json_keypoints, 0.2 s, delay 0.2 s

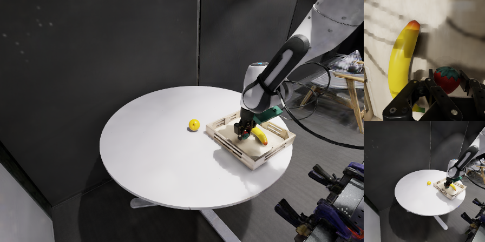R 582 -69 31, 0 1 -100, 8 100 1, 44. Camera 209 537 588, 68 -46 -57, -58 -81 -4
{"arm": {"points": [581.1, -70.0, 150.9, 578.9, -101.4, 30.7, 584.2, -37.1, 31.2]}}

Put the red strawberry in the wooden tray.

{"arm": {"points": [580.3, -64.8, 142.3, 579.6, -76.8, 22.2, 581.4, -52.1, 22.3]}}
